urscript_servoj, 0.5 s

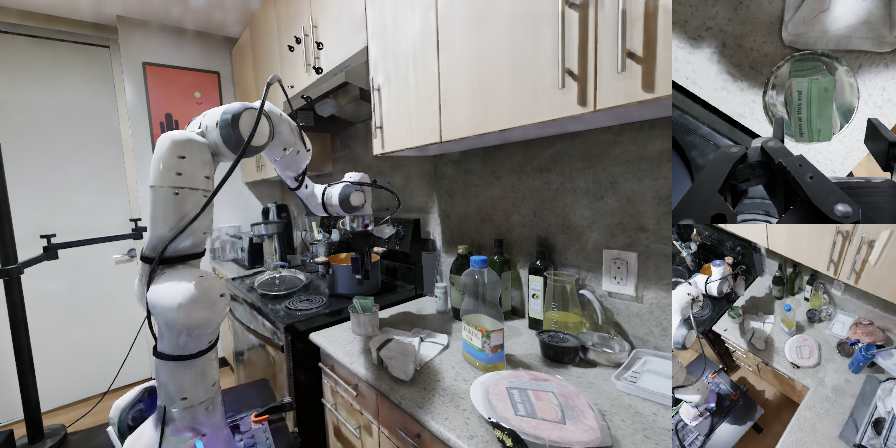R joints 21 8 3 -117 -2 125 -109, 525 240 170, 1 -1 -100, -73 -68 -1, 63. Camera 30 -665 465, 41 91 -10, 91 -42 -7
servoj([0.3748, 0.1466, 0.0605, -2.0447, -0.0264, 2.1853, -1.8963])
rq_move(74)

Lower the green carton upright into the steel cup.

servoj([0.3694, 0.1185, 0.0634, -2.0008, -0.0120, 2.1017, -1.8989])
rq_move(76)
